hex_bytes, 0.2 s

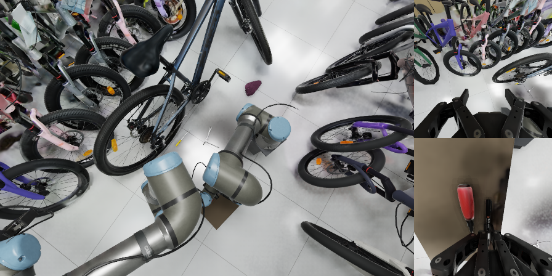R 38 1465 -55, 15 98 15, -70 0 71, 9. L -593 709 -121, -29 88 36, 78 0 62, 88. Camera 1579, 0 98 20, 100 0 0

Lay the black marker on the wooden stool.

8018017F0800800800B45800800800800800800000
